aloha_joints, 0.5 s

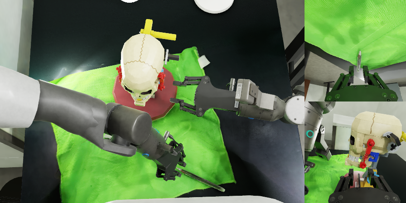R joints 41 53 -87 -84 45 -42 27, 363 -42 149, 21 98 -3, 96 -20 22, 30. L joints -86 20 127 -108 130 -24 19, 206 -47 48, -22 -43 -87, 89 -46 0, 19. Camera 105 19 891, 30 -1 -95, -3 -100 0
[-1.494, 0.354, 2.209, -1.891, 2.271, -0.418, 0.337, 0.27, 0.718, 0.925, -1.512, -1.468, 0.777, -0.742, 0.475, 0.42]

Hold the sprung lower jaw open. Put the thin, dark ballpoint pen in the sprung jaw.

[-1.518, 0.331, 2.232, -1.885, 2.259, -0.411, 0.320, 0.28, 0.697, 0.893, -1.533, -1.442, 0.863, -0.712, 0.524, 0.43]
